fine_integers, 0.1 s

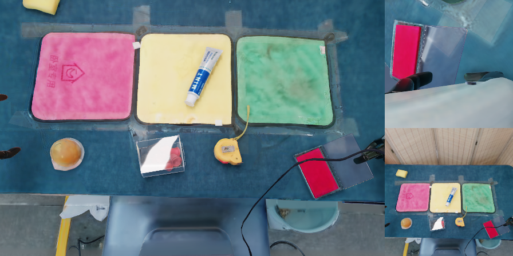R 301 -471 23, -1 56 -83, 48 -72 -50, 45, tips -11 90 131, -22 127 149, -26 80 94, -40 82 78, -56 83 70. L 334 372 225, 48 -51 -71, 85 7 52, 101, tips 17 70 144, 29 160 145, 28 79 83, 42 83 73, 66 78 80. Camera 149 1 871, 27 -2 -96, -1 -100 1
30149,-47120,2251,-24749,-6368,-1753,4546,-1087,9036,13064,-2159,12727,14949,-2606,8013,9354,-3964,8218,7833,-5601,8285,7008,33397,37196,22453,17410,16014,114,10098,1694,6973,14378,2870,15973,14451,2771,7881,8330,4211,8307,7275,6590,7841,7966

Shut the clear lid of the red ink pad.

30141,-47108,1749,-24747,-6363,-1764,4371,-1090,9024,13079,-2159,12735,14951,-2606,8013,9353,-3964,8218,7833,-5601,8286,7008,33397,37197,22453,17410,16014,114,10100,1694,6973,14378,2870,15975,14451,2771,7881,8330,4211,8307,7275,6590,7841,7966
